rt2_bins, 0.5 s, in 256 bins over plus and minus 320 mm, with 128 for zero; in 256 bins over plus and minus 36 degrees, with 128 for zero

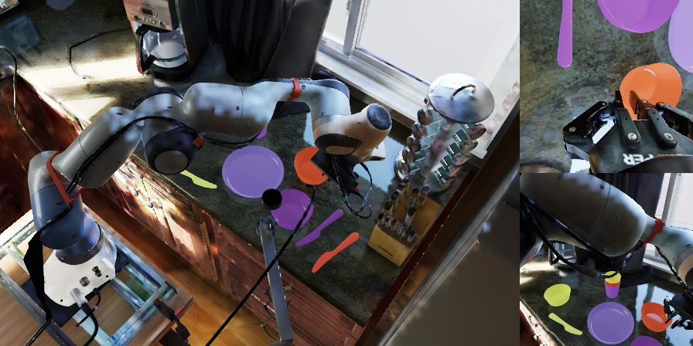R 594 -386 51, -3 26 -96, 2 96 26, 20. Camera -148 -750 1292, 42 35 -84, 65 -76 0

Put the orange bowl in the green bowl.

0 128 128 131 127 128 129 255
